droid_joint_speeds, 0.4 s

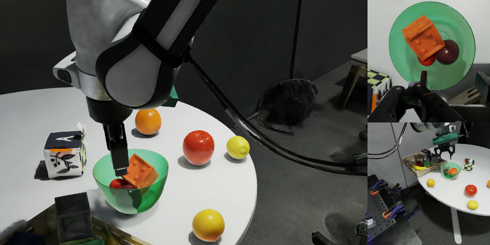R joints 13 31 -13 -112 -13 149 -29, 644 -25 137, 11 -23 -97, -67 70 -24, 68. Camera 197 559 576, 42 -79 -45, -88 -47 0

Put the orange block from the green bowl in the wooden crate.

[-0.21, -0.02, 0.06, -0.12, -0.23, 0.27, -0.62, 0.24]
